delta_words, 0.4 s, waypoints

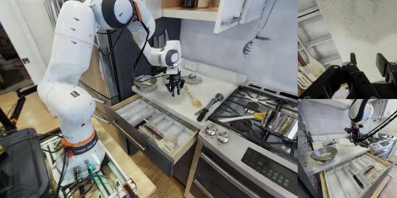R 168 549 828, 10 99 -12, 90 -4 42, 38. Camera 637, -1 58 82, 100 2 0

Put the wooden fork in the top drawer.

R right 106 down 18 away 86 tipaway 6 cw 10 tipleft 3 open 9
